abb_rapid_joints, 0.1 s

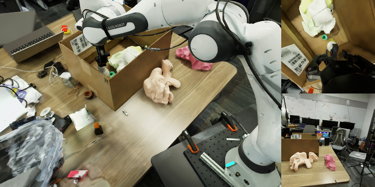R joints 21 43 9 -75 -9 118 -52, 665 342 227, 2 0 -100, -99 12 -2, 59. Camera -71 504 952, 53 -27 -81, -44 -90 0
MoveAbsJ [20.8,43.3,9.2,-74.6,-8.9,118.5,-52.1], vmax, fine, tool0;
g_MoveTo 59.0;

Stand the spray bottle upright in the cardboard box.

MoveAbsJ [20.9,43.4,9.5,-73.9,-8.7,118.2,-52.3], vmax, fine, tool0;
g_MoveTo 58.2;
